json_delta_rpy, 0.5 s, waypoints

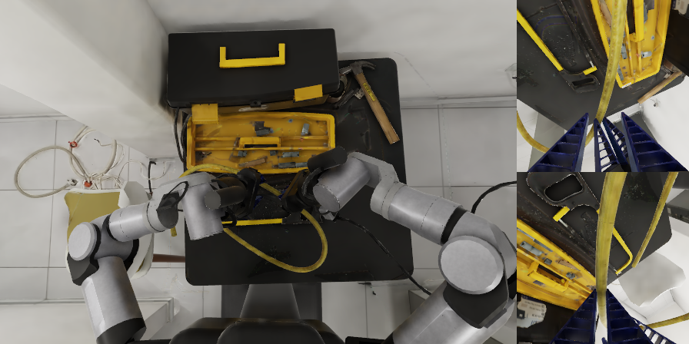R 341 -55 255, -10 36 -93, -80 52 29, 13. L 357 1 284, 17 -35 -92, 93 -26 27, 43. Camera 307 -31 1200, 10 4 -99, 0 -100 -4

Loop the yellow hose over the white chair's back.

{"right": {"position": {"x": 0.3, "y": -0.1, "z": -0.1}, "grip": 0.00}, "left": {"position": {"x": 7.2, "y": -14.9, "z": -36.6}, "rotation": {"roll": 3.2, "pitch": -4.5, "yaw": -13.1}, "grip": 0.40}}
